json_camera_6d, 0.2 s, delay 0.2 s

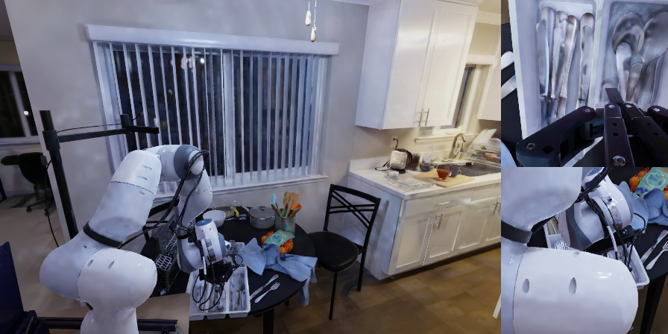R -128 540 1111, 17 93 34, -97 21 -8, 0. Camera 926, 0 -96 -29
{"arm": {"position": [-0.128, 0.540, 1.111], "rotation": [0.143, 0.313, -0.939, -0.974, 0.212, -0.077], "gripper": 0.000}}

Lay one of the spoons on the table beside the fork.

{"arm": {"position": [-0.135, 0.550, 1.109], "rotation": [0.174, 0.297, -0.939, -0.976, 0.178, -0.125], "gripper": 0.029}}
